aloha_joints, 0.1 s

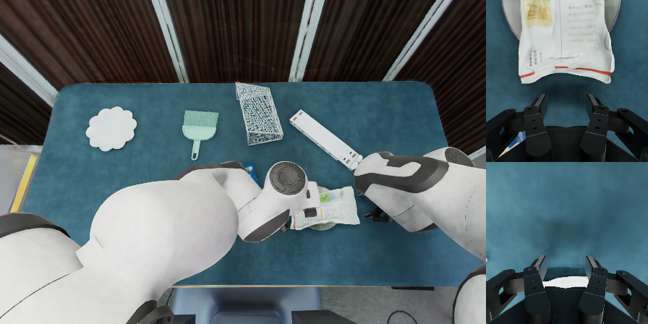R joints -2 13 -16 -149 29 155 -2, 388 -379 32, -2 15 -99, -100 -6 1, 50. L joints -23 25 -19 -133 15 159 -11, 375 -119 26, 0 -6 -100, -100 -5 0, 50. Camera 216 -15 849, 36 0 -93, -3 -100 -1
[-0.397, 0.438, -0.329, -2.324, 0.258, 2.768, -0.199, 0.58, -0.032, 0.218, -0.277, -2.609, 0.499, 2.713, -0.042, 0.59]

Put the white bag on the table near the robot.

[-0.415, 0.459, -0.318, -2.301, 0.268, 2.770, -0.215, 0.59, -0.033, 0.246, -0.256, -2.599, 0.531, 2.731, -0.055, 0.59]
